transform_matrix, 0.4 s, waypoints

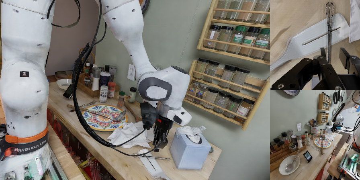R 393 -266 75, 0 2 -100, 67 74 1, 31. Camera -88 -514 523, 69 62 -38, 71 -68 18
matrix: -0.744 0.668 0.005 0.393 0.668 0.744 0.015 -0.266 0.006 0.015 -1.000 0.075; gripper: 0.031

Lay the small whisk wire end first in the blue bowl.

matrix: -0.743 0.669 0.000 0.400 0.669 0.743 0.000 -0.276 0.000 0.000 -1.000 0.068; gripper: 0.032
